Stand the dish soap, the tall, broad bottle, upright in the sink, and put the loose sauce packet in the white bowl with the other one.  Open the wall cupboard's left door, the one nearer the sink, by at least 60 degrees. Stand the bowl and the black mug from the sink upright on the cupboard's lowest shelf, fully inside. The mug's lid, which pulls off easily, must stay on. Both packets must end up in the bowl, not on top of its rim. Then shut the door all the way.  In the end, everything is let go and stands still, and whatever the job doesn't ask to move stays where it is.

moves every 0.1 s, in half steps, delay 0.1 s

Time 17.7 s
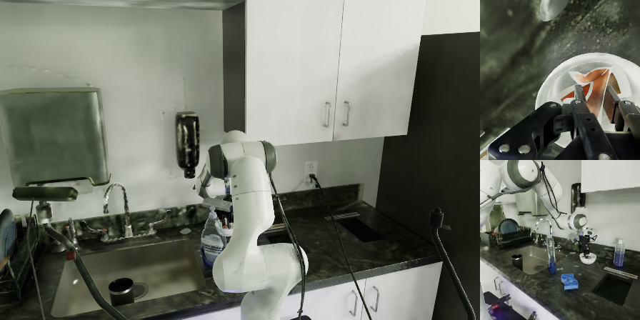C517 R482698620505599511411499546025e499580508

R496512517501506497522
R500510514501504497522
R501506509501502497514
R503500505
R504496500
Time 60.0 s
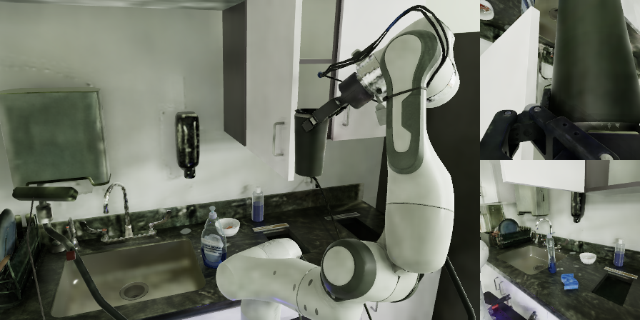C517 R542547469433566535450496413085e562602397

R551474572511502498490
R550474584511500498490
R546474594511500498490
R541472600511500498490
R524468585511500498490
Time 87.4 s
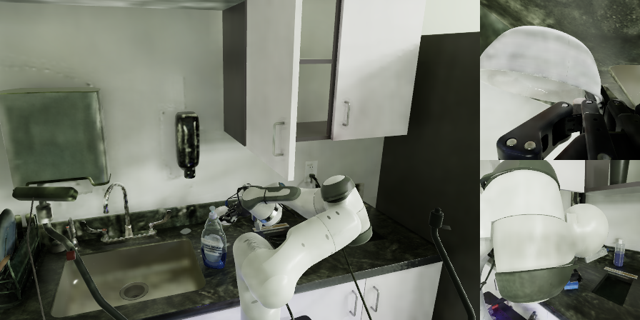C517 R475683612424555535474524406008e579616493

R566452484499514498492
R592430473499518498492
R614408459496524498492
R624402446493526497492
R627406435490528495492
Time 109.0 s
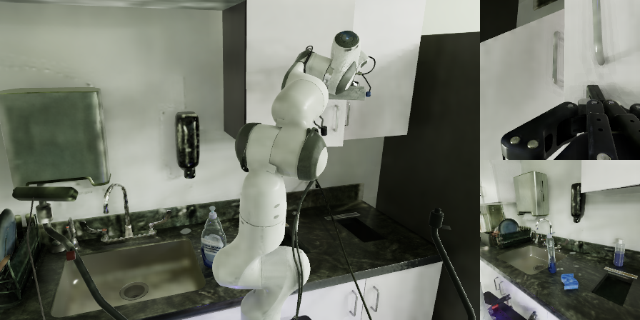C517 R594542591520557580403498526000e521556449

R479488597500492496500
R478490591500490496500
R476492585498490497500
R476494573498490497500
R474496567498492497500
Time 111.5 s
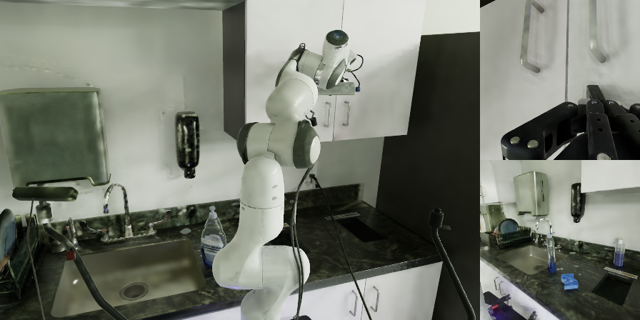C517 R590541611518558580402500522000e522558469

R523494414504500500540
R525494395504498500540
R523500385503498501540
R518504388503498501540
R512510397500498500540
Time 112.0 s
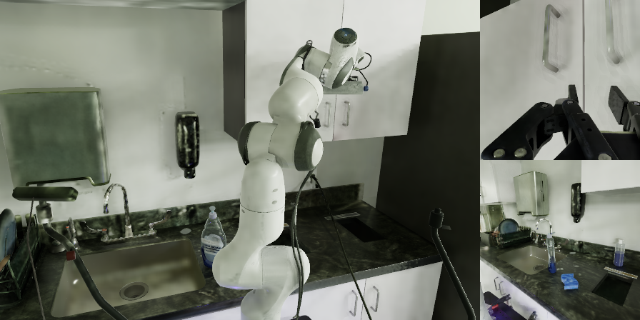C517 R595539602518557580402500522044e522557463

R506514410499498498538
R504516421499498498526
R500516438498500497514
R499516443
R498514446
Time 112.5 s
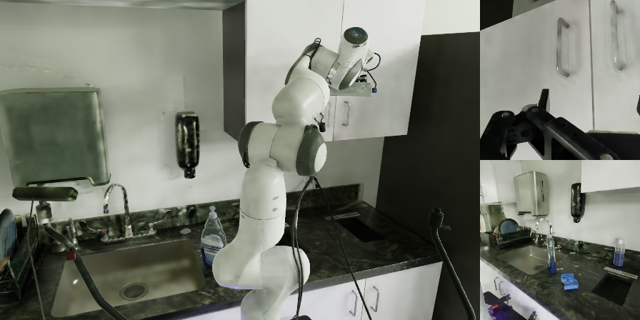C517 R598539593517556581402498521088e523556455

R500512445
R501512442
R501510442
R501512442
R497512447
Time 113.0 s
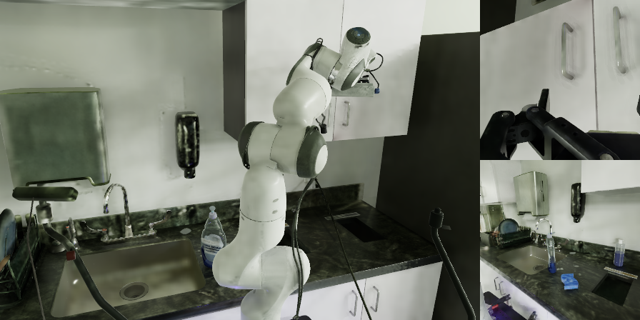C517 R599539590517556581402498522088e523556452

R494512454
R493512459
R492512462
R492512462
R492512462
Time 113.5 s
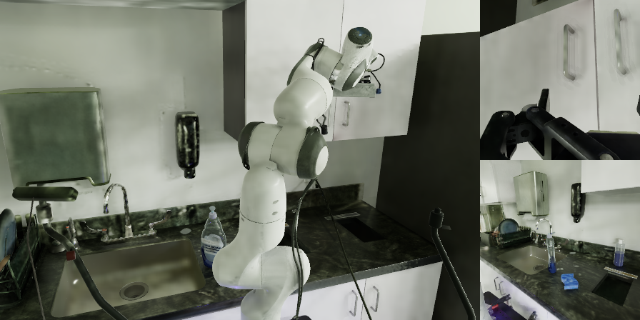C517 R600539588517556581402499522088e522556450

R490510466
R490508473
R494508483
R497508492
R503508501
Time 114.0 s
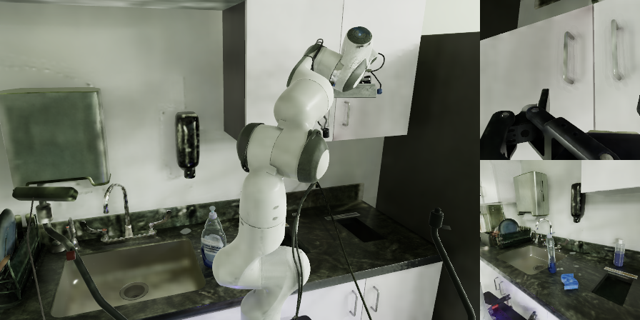C517 R598540583517556581402500521088e522556446

R506504506
R506500506
R506498506
R506496506
R506496506
R505496504
R505496504
R505496504
R505496504
R505496504
R503496505
R503498505
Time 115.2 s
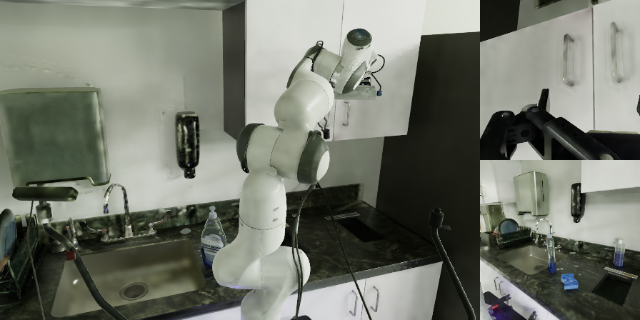C517 R598540583518556581402500521088e522556445

R503500505
R502500503
hold
hold
hold
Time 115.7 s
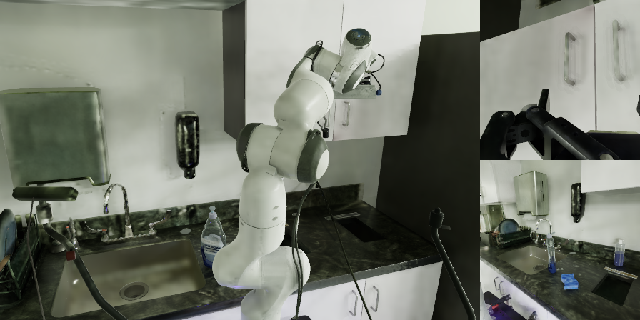C517 R599540584518556581402500522088e522556446

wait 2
R483516496497492502500
R470528493494488502500
R447546492491480501500
R429558489492472498500
R420560487491470497500
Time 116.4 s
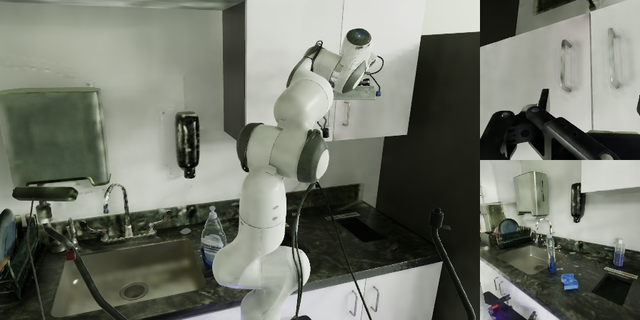C517 R597543584516559579402500520088e522556445

R406564480493466497500
R396566472492464498500
R390570466492462498500
R410554468496468498500
R410554468496468498500
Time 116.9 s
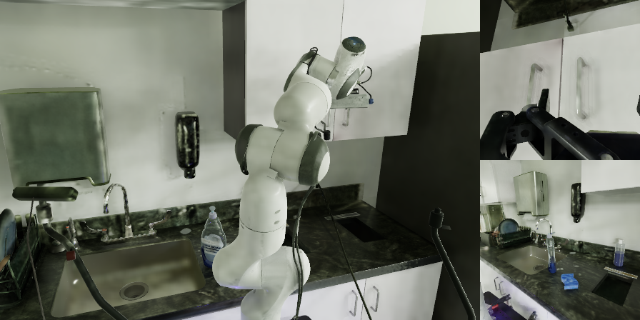C517 R586554584506565575400502506088e521556442

R407558467496466498500
R397568466493462497500
R414552470496468498500
R411554469496468498500
R407556467496468498500
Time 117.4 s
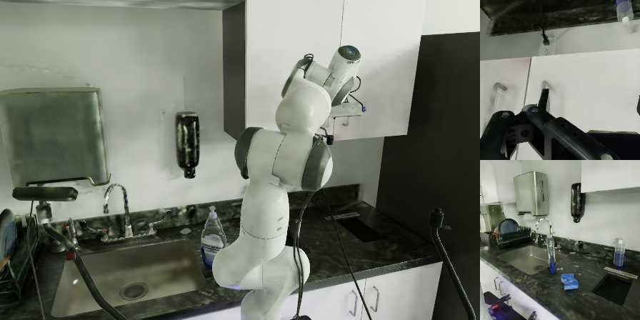C517 R575563582496570572400503492088e521557436

R399564465495464496500
R414550467498470497500
R413552466498468497500
R410556463498468497500
R401564462495464496500
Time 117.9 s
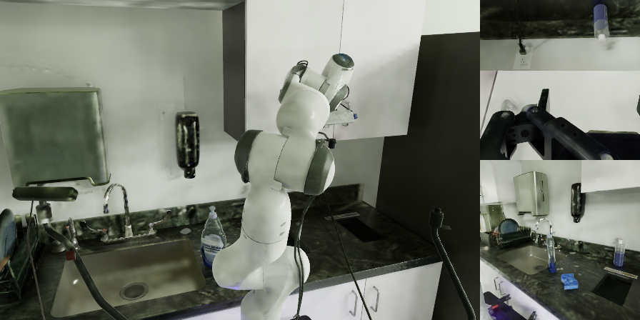C517 R564572580488573567402503479088e521558433

R418552465498470497500
R414552463498470497500
R412556459498468497500
R402564456497464495500
R418550462500470496500
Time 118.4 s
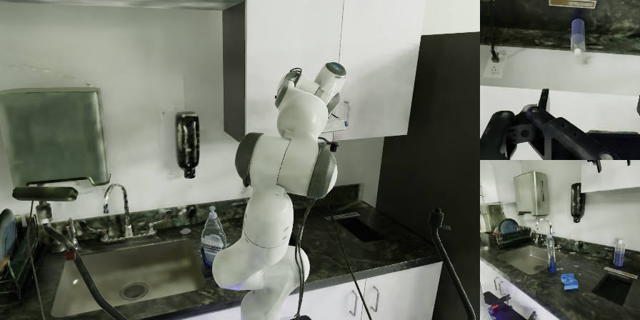C517 R551583577479578560407503464088e522559429

R417550461500470496500
R415554457500468496500
R406562454497464495500
R421548458500470496500
R421550458500470496500
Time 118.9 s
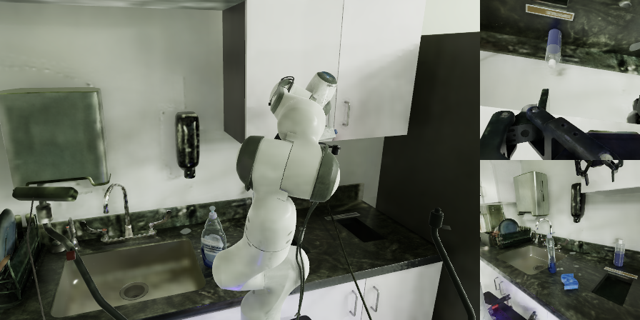C517 R540592574473580553413502451088e523560426

R417552456498468494500
R407562453498466494500
R424548456500472496500
R423550455500470496500
R420552454500468496500
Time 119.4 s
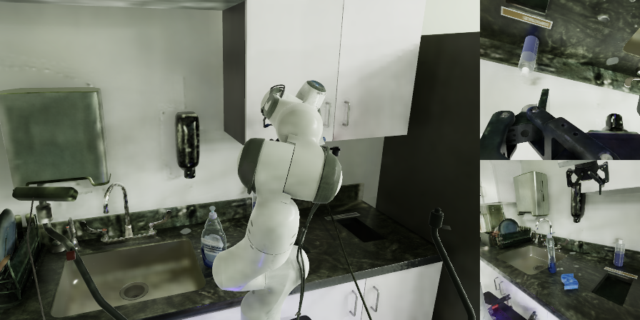C517 R530600572469583546419502442088e523560425

R411560451498464494500
R426546455501470494500e527520461
R425548454501470494500e527520461
R421550451502470496500
R414558448501466497500
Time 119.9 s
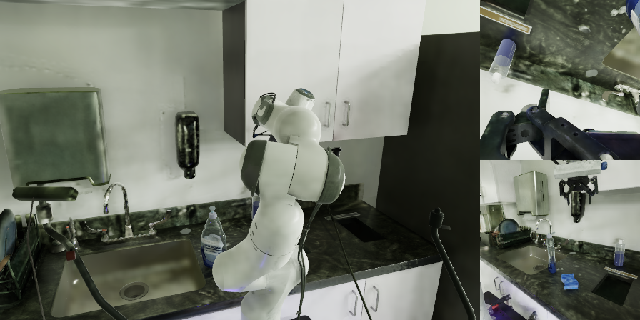C517 R518610568465586537428501431088e525561424

R430546455503472498500
R429548453502470496500
R426550452504468495500
R417558449504466495500
R431546456505472497500
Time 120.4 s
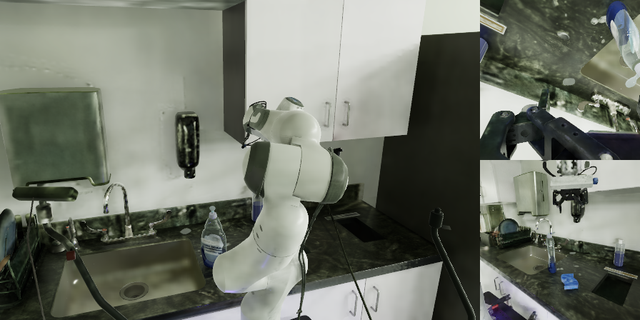C517 R509618564463588529437499422088e526561424

R430546455505472497500
R429548453505470497500
R420554450505468497500
R433544455506472498500
R437542458506474498500
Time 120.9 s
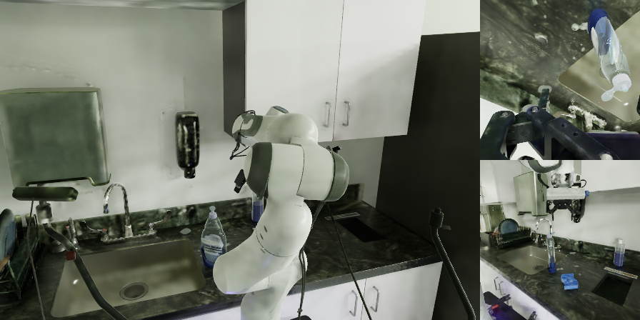C517 R497629558462590520449498414088e527561425

R445536459507474500500
R446534461507476500500
R449532462507478500500
R454528466506480501500
R464520471507484503500
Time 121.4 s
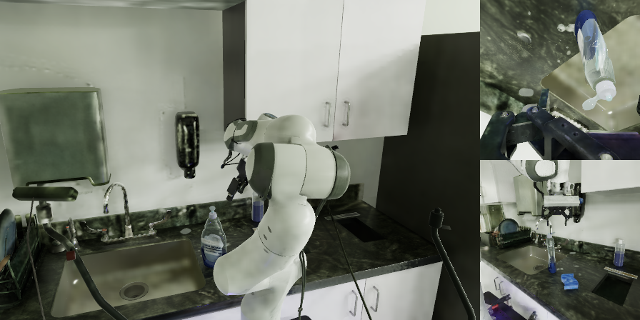C517 R490634555462591516457498410088e528561426

R468516473507484503500
R469514475508484502500
R468514476508484502500
R467516474507486503500
R467518474507486503500
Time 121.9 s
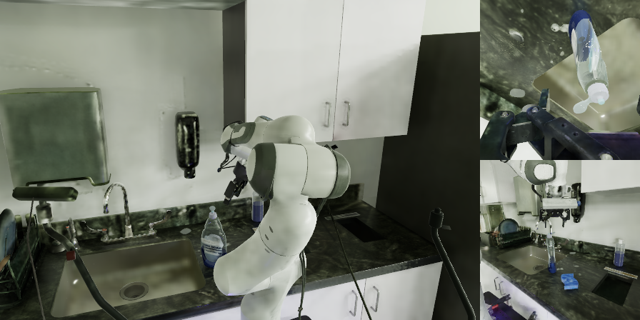C517 R488636553462592514460497408088e528561426

R469516475507486503500
R473512477508486505500
R475508480508488505500
R479506483508490505500
R479506483508490505500
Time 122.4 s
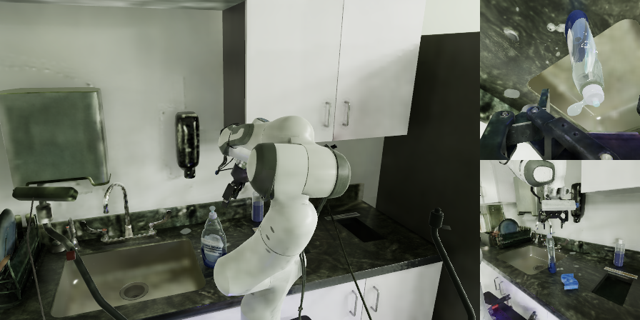C517 R486638552462592513462497407088e529561426

R479506483508490505500
R479506483508490505500
R481502481506492506500
R486498483505496504500
R491494487503498505500
R496492493
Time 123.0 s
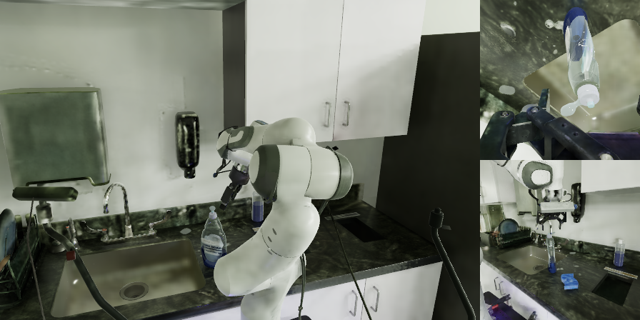C517 R484639550461591514466500406088e530562425

R499496498
hold
R502502506
R503502505
R503502505
R503504505
R503504505
R503504505
R503502505
R503502505
R503502505
R503502505
R502502506
R502500506
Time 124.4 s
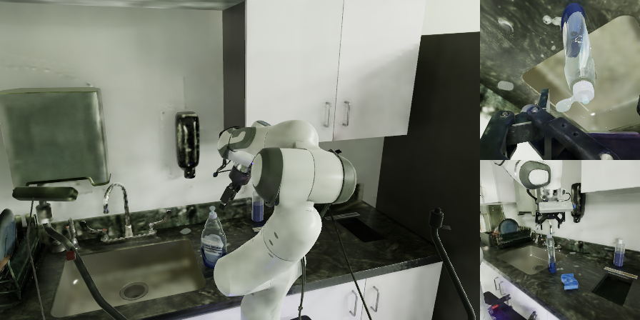C517 R483639550460590514466500406088e531563423

R500498504
R500496504
R500496504
hold
hold
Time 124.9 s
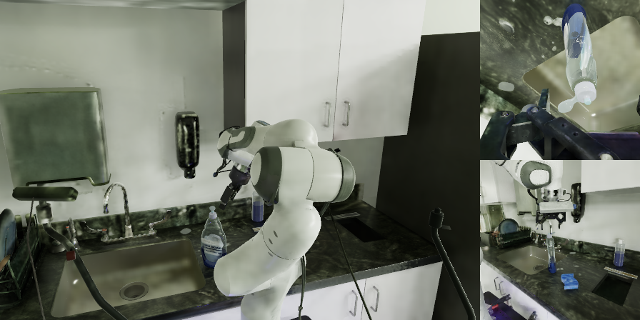C517 R484639550460591514466500406088e530562424

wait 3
R493516500
R487530501500502500500
R476558506500504500500
R465580508500506500500
R466572503
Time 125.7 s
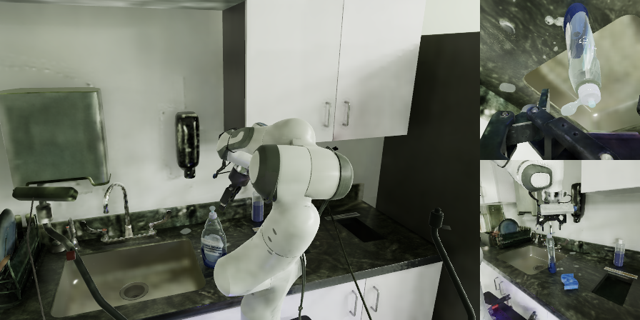C517 R482643552460590515464499407088e529561426

R464570500501504497500
R464564500
R464556500
R466554498
R468550499501502502500
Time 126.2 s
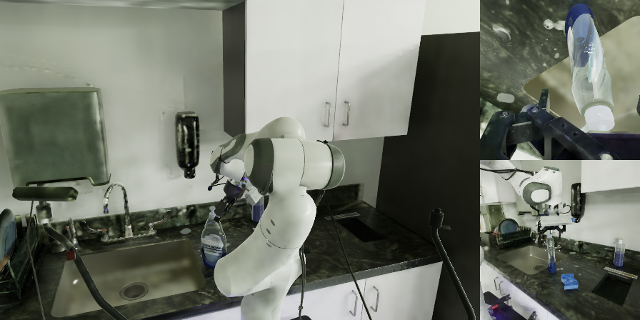C517 R478654554461591515462499407088e527559432

R470546498
R472544497
R472544497
R478532495
R484520494
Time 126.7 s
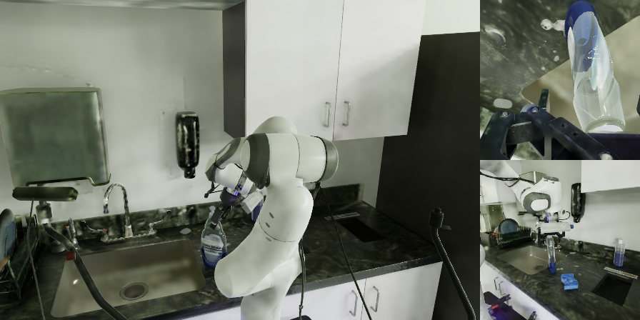C517 R474662555461591515461499408088e525557438

R487510492503498501460
R489504490503498501460
R489500490503498501460
R489502490503498501460
R489502490503500501460
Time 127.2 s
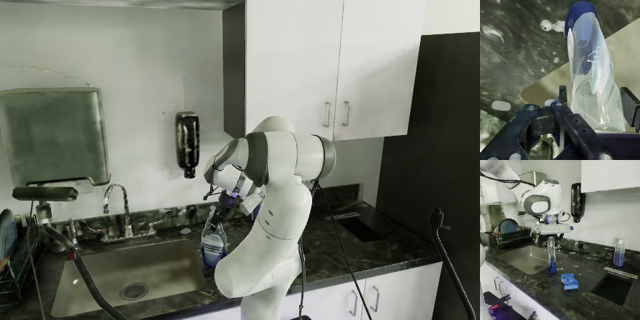C517 R474663555461591515462499408052e524557440

R493502490501500502460
R498502489501500502460
R500500488498500501460
R501500490
R501500490
R501500490
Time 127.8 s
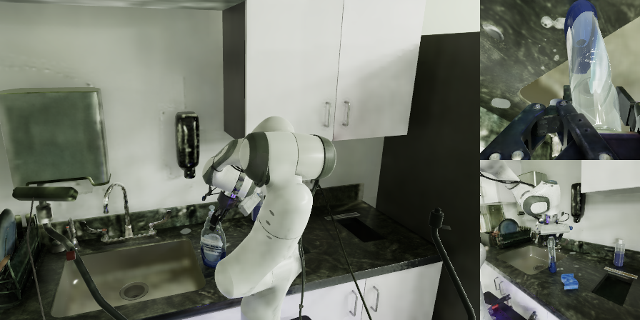C517 R473663555461591516462500408048e525557440

R500500488
R501480490
R499458491
R501440494
R502422503
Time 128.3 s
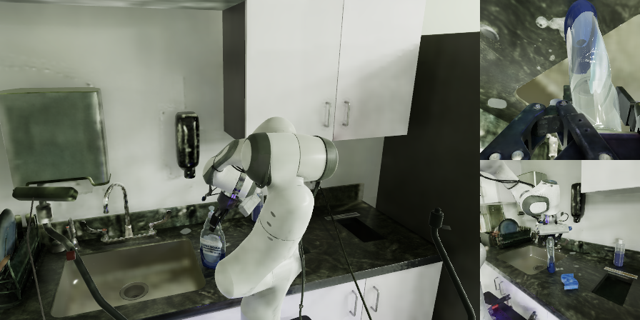C517 R472663553460591515463499407048e526557438

R506426513
R509438518505504497490
R510454520504504495490
R513464520503504493490
R513470520503504493490
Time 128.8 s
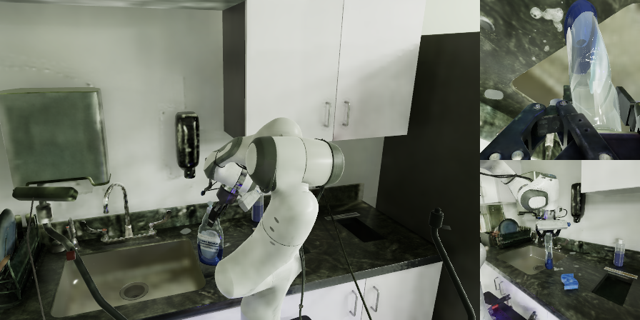C517 R471657552458590514464498407048e528559434

R513470520503504493490
R511472517502504496490
R508478512
R504488507
R501496502
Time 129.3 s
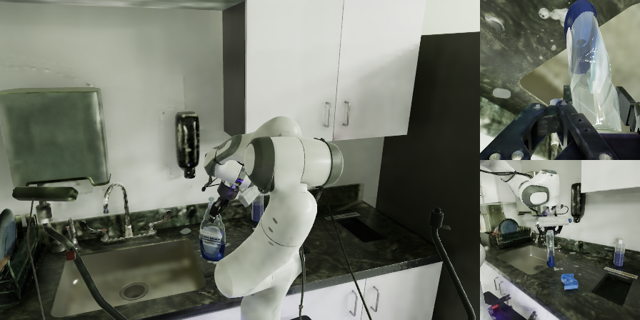C517 R473653554460590516462500408048e527559434

hold
R499504498
R499504498
R499504498
R499504498
R499504498
R499504498
R499504498
R499504498
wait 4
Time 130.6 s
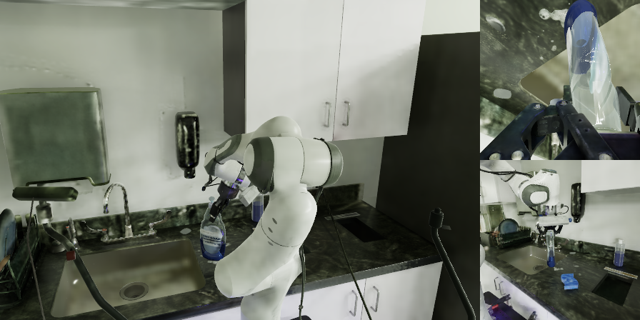C517 R473654554461591516462499408048e527559434

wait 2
R478496500502494499490
R460492497502488499490
R432488494502480499490
R410486494500474500490
R408484498500474500490
R402488499498472501490
R400496503498470501490
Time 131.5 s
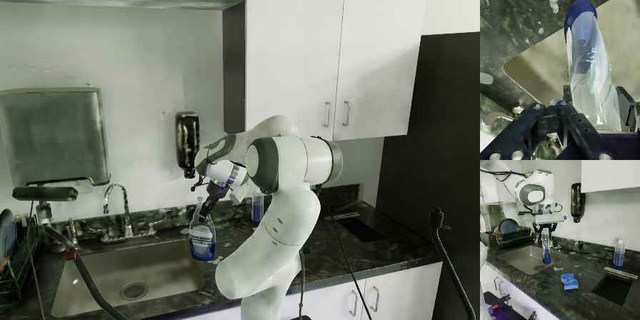C517 R461652550460591513472501404048e527558435

R393502505497468502490
R418504510497476502490
R416514509496476500490
R413522509496474500490
R426520507495478503490
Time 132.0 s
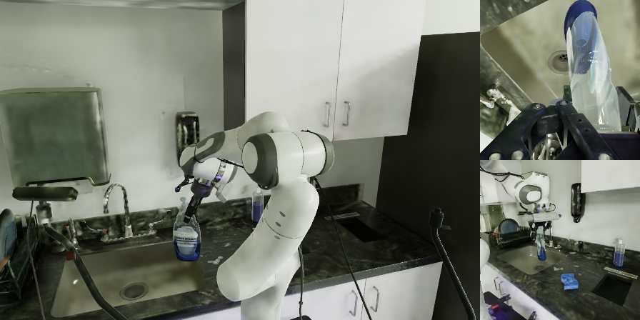C517 R447651548460591507486502401048e525557441

R427536509494478502490
R433550510496480500490
R442572514496482500490
R450590515497486499490
R463582519498490501490
